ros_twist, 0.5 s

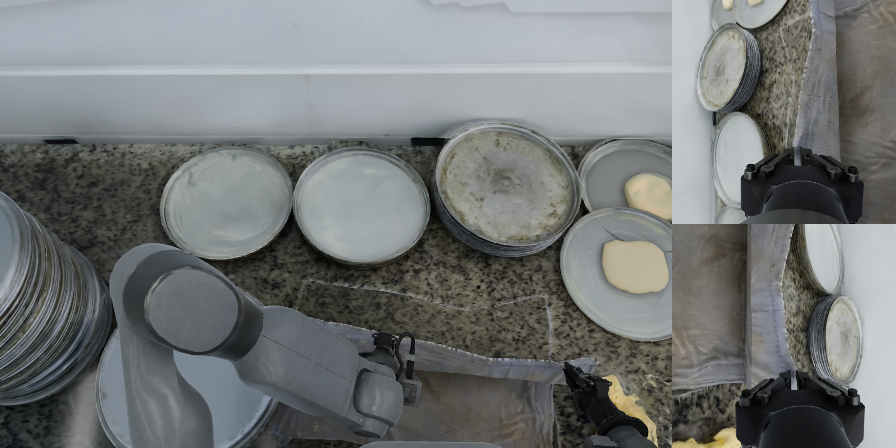R 318 -409 204, 74 7 -67, 67 -7 73, 10. L 363 -69 227, 54 -23 -81, -82 9 -57, 10. Camera 72 34 1268, 46 0 -89, 1 -100 0

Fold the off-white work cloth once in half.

right_twist: {linear: {x: -0.116, y: 0.015, z: -0.090}, angular: {x: 0.06, y: 0.05, z: 0.04}}
right_gripper: {position: 0.004}
left_twist: {linear: {x: -0.116, y: 0.015, z: -0.090}, angular: {x: 0.05, y: 0.38, z: 0.00}}
left_gripper: {position: 0.004}
